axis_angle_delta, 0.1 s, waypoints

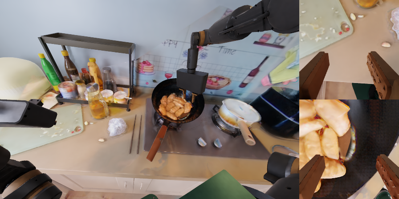R 474 -419 188, -22 -17 -96, -94 -23 25, 45. L 488 179 203, 44 -16 -88, -34 -94 0, 32. Base. Head -24 42. Camera 183 -20 513, 67 -37 -64, -39 -91 12

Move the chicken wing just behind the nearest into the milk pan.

right position: 0.8 1.4 -6.7; rotation: -0.61 0.79 0.08 6.1; gripper: 4.4
left position: 0.0 0.0 0.0; rotation: -0.19 -0.37 -0.91 0.2; gripper: 3.2
head: 0.1 0.0
